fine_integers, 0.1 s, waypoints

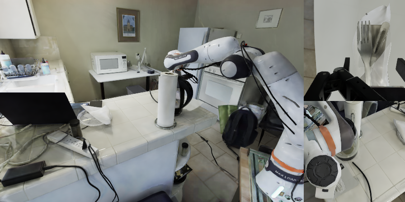R 604 -304 21, -25 10 -96, 35 94 1, 76. Camera 275 674 468, 45 -79 -42, -86 -50 3
60438,-30412,2111,-5023,-28242,-821,7603

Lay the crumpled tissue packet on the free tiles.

60332,-30286,1917,-4936,-28376,-662,3227
